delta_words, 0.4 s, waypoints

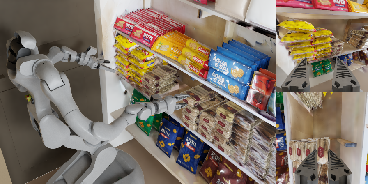R 278 1103 1529, 79 21 58, 17 -98 12, 48. L -185 1119 1947, 84 45 30, 33 0 -94, 119. Base. Camera 1308, 0 56 83, 100 0 0

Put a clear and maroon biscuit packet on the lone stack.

R left 83 up 17 away 130 ccw 1 close 5 L right 0 B500500500
